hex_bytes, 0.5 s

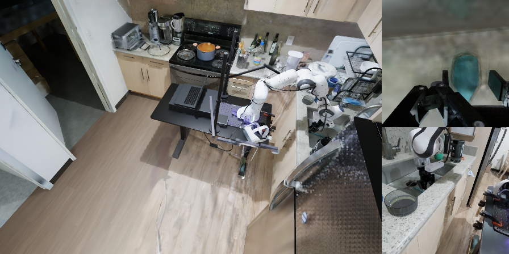R 1171 1437 1153, -25 96 11, 42 1 91, 56. Camera 1326, 0 77 64, 100 0 0

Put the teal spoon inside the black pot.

8037FF8A88008008005D8
